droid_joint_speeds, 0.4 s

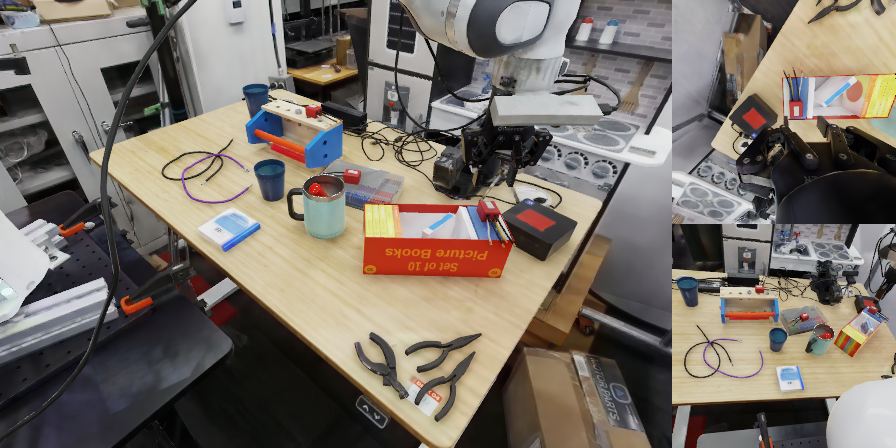R joints -38 61 10 -59 -10 122 -67, 662 -418 174, 1 -1 -100, -61 79 -2, 54. Camera 55 -589 533, 58 52 -63, 66 -75 -1

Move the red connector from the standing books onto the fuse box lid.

[-0.02, 0.00, 0.03, 0.00, -0.03, 0.00, 0.01, 0.39]
